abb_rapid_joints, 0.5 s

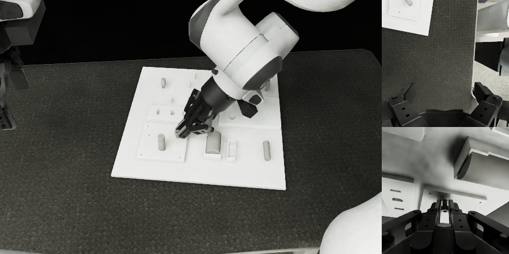R joints -12 28 29 -131 56 149 2, 479 -9 40, -6 63 -78, -99 -10 0, 12. L joints 1 -40 1 -154 0 111 46, 323 255 296, -4 -1 -100, -100 -1 4, 85. Camera -124 14 706, 67 -4 -74, -8 -100 -1
T_ROB_R: MoveAbsJ [-12.3,28.2,29.2,-130.6,55.5,148.8,2.4], vmax, fine, tool0;
T_ROB_R: g_MoveTo 11.5;
T_ROB_L: MoveAbsJ [0.7,-39.9,0.7,-153.7,-0.4,111.4,45.9], vmax, fine, tool0;
T_ROB_L: g_MoveTo 84.9;

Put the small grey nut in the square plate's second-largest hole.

T_ROB_R: MoveAbsJ [-12.8,27.8,29.9,-131.3,56.8,149.7,1.4], vmax, fine, tool0;
T_ROB_R: g_MoveTo 27.2;
